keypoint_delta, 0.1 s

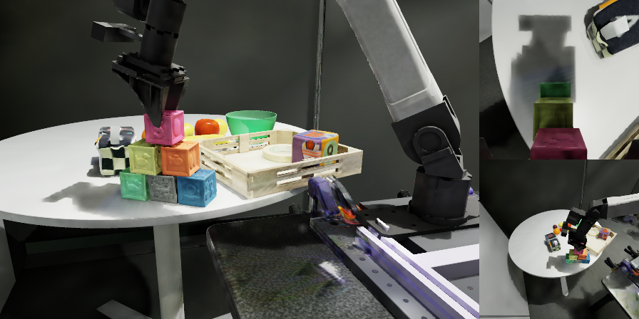R -134 125 657, -32 94 10, 30 0 96, 44. Camera 278, 0 29 96, 100 0 0

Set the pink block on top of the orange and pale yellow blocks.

R500500499510499540484500457
